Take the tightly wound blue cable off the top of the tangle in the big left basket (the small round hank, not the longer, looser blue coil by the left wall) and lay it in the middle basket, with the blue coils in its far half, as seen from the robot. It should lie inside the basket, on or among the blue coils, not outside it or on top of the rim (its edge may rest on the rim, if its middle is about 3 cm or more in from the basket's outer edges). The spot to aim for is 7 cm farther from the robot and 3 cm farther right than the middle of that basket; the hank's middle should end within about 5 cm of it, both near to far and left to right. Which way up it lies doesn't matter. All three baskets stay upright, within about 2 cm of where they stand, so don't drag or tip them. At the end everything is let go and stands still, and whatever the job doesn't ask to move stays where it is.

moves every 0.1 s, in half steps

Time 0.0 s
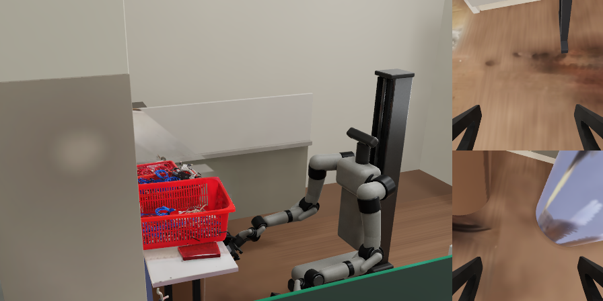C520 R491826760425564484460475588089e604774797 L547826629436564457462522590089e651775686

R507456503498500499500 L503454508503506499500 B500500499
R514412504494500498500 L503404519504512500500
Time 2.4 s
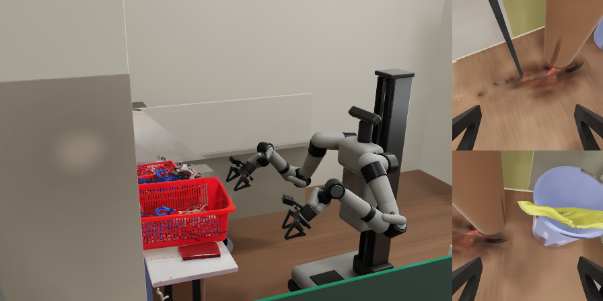C520 R504733767430567476460491591089e594739807 L553727646429570496502507600089e658721654

R512448498498502495500 L504448510503506499500
R510424502495498502500 L501412513502510501500e514400478
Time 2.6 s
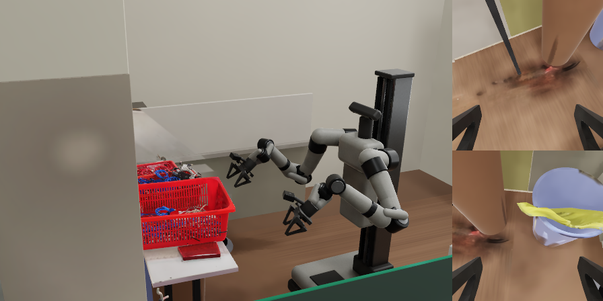C520 R504729768430567475460492591089e595734807 L554722648429571499505506600089e659715653

R512442496496498498500 L502436510502508501500e522406479
R510464498500504494500 L500458496
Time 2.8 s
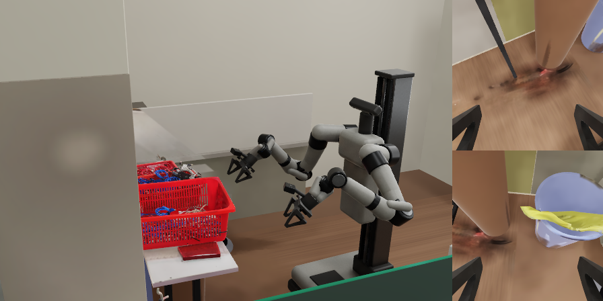C520 R505724768430567475460493591089e596730807 L554716648428570501507506600089e661707651

R509446504498500499500 L505444504501504498500
R512448496498500495500 L504452510
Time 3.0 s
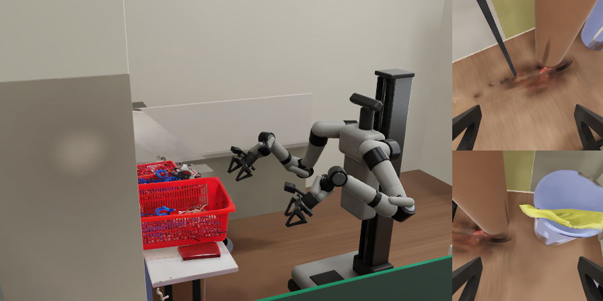C520 R506721769430567475461493592089e597726807 L555714649430571502508505600089e663702651

R512424503495496502500 L502412512502508501500e510400480
R512442496496498498500 L502436510502506501500e518406484
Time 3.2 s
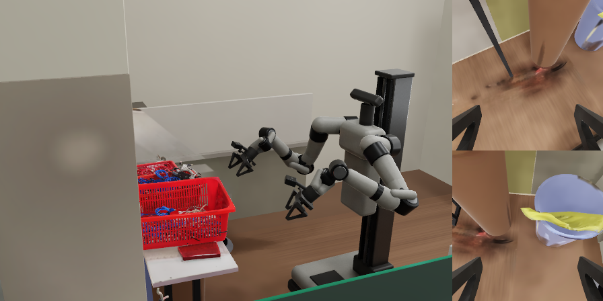C520 R506715769430567474460495592089e597721807 L555707650429571506511503599089e664694649

R509464499500504494500 L499460497
R512448498497498497500 L504444506498506499500
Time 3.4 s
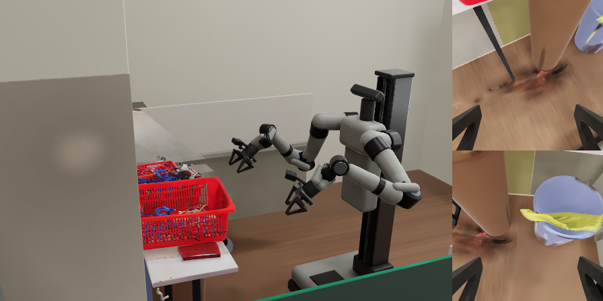C520 R507712769431568474460495592089e598717807 L555704650429570506512504599089e665687649

R512450498498502495500 L506450511501506498500
R508426506497498503500 L502412512502508501500
